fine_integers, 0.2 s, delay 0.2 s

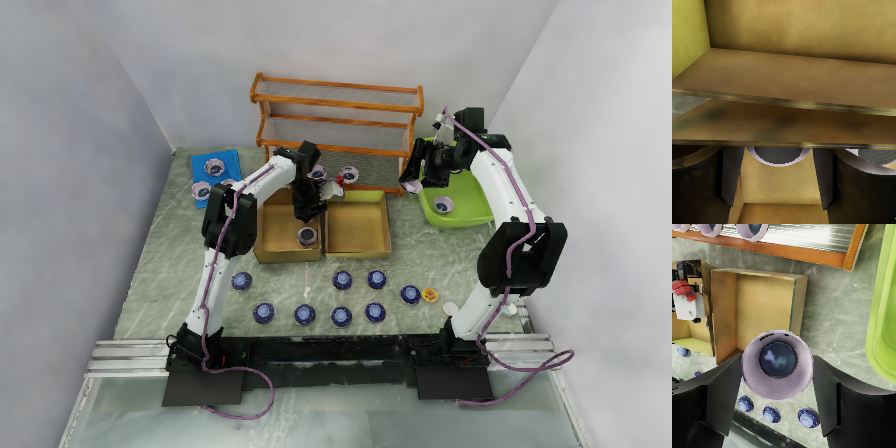R 415 -231 208, 49 43 -76, 9 -89 -45, 64. L 433 71 27, 3 -32 -95, -100 -8 0, 64. Camera -129 6 854, 53 -3 -85, -2 -100 2
41453,-23106,20831,-25726,458,-6981,6408,43269,7137,2717,21339,-19696,3503,6436

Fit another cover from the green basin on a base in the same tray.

40998,-21986,20840,-25406,739,-6444,5024,43242,7170,2128,21280,-19768,3403,7982
